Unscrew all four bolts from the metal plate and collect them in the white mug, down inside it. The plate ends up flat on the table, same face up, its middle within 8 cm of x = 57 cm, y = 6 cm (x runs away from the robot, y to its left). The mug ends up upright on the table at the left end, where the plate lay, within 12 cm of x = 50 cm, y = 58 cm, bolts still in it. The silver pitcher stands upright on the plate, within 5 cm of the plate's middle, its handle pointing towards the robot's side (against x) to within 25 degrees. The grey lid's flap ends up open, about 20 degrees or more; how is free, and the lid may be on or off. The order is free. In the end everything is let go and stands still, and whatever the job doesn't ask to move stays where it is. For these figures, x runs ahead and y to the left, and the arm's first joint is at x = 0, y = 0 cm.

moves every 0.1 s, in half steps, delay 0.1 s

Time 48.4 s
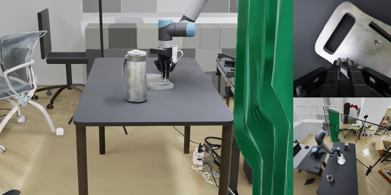C517 R524642797502600500413501548012

R496492501500370502490
R496490501500372502490
R494490501500370502490
R494490501502370502490
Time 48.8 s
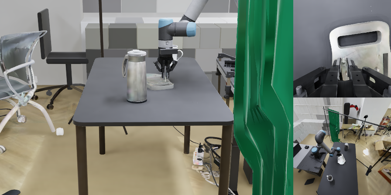C517 R524642797501600500405501469012

R494490501502370502490
R496486501500402502490
R496480501500432502490
R499448520500488502490
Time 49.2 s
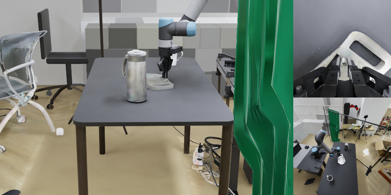C517 R524641797501600500450501414012

R500420540502522502490
R505408572500546502490
R508416588500546502490
R510422601500546500490
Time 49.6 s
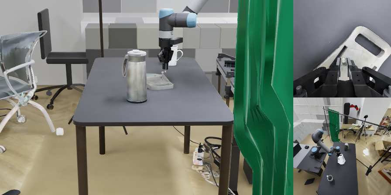C517 R525629805500600500440501420012

R510422601502546500490
R510424601502546500490
R510422601502546502490
R504448565500530502490
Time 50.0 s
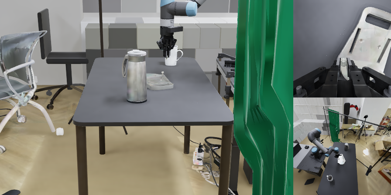C517 R527616823501600501420501440012

R500474528500514502490
R498494502
R498494502
R498494502
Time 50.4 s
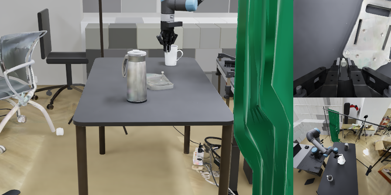C517 R528612829501600500415501448012

R498496502
R500496502
hold
hold
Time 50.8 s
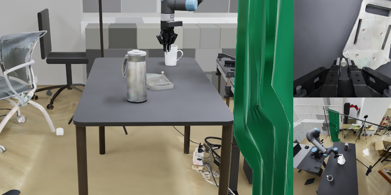C517 R528611829500600500415500448012

R495500519500508500490
R483498572500530500490
R472498650500560500490
R477498723500588500490
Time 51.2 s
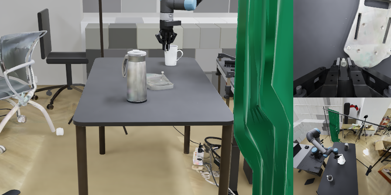C517 R526610836500600501409500458012

R496502773500606500490
R526504800498614500490
R556508798498612500490
R579508770498602500490
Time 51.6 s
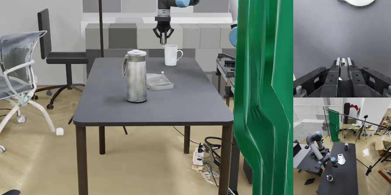C517 R525610878500600501401500512012

R582510715498582500490
R561508637498554500490
R531508562498524500490
R508506513500506500490
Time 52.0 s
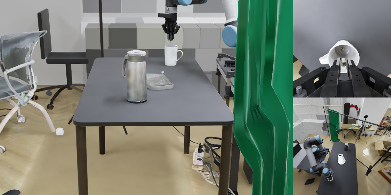C517 R538610921500600500423500563012

R502506500
R500506498
R500506498
R500506498
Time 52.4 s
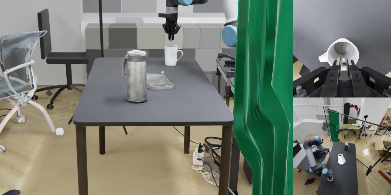C517 R539611922499600500423499564012

R500504498
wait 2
R500538500
R500600500
R502626498
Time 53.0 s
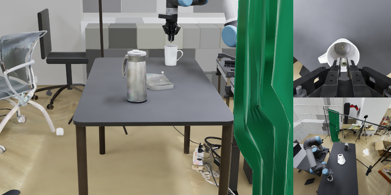C517 R539615922500600500423500564012

R503582496
R500526498
hold
hold
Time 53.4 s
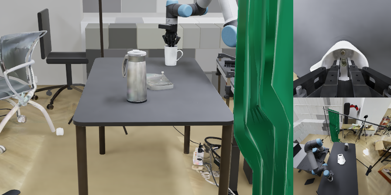C517 R539628921500600500423500564012

hold
R500500500500500500514
R500500500500500500508
R500500500500500500508
hold
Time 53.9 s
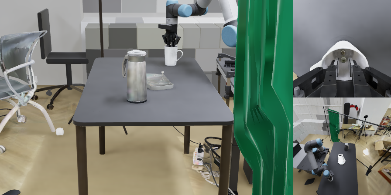C517 R539628921500600500423500564020

hold
hold
hold
hold
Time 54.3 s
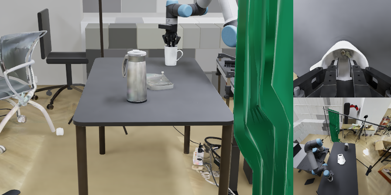C517 R539628921500600500423500564020

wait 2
R500454500500518500500
R500410500500534500500
R486386475500546500511
R472396449500546500511
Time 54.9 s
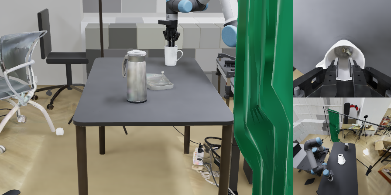C517 R539619921500600499432500574020

R475436456500530500510
R487468482502512500500
R498494502
R498496502
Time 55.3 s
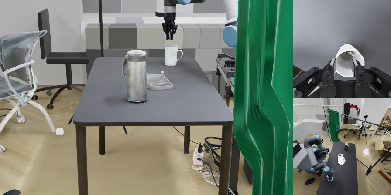C517 R536609915500600499445501584031

R500496500
R500496500
hold
hold
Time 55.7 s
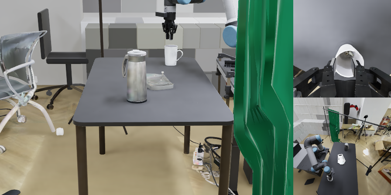C517 R536609915500600500445500584031

hold
R485502490
R452512458
R403528410
R362544359
R339558311
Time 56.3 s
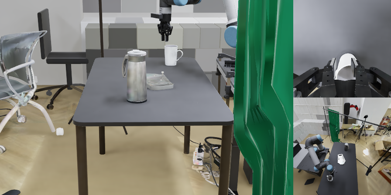C517 R525611904500600500445500583031

R336566270
R347574237
R408550326
R427550320
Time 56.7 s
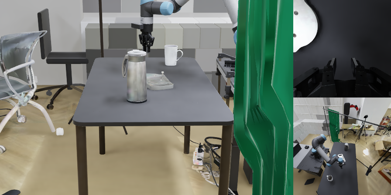C517 R499620869500600500445500583031

R439552308
R432566250
R460554301
R480536371
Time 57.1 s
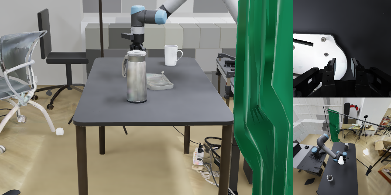C517 R486631828500600500445500583031

R493518444
R498508486
R500506500
R500506500
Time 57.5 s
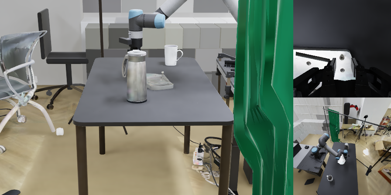C517 R484633816500600500445500583031

R500506500
hold
hold
hold
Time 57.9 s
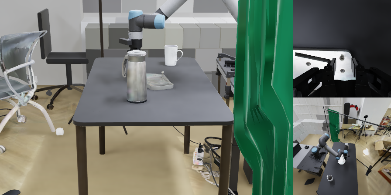C517 R484634816500600500445500583031

hold
R502518500
R505548497
R507562495
R507542497
R504514499
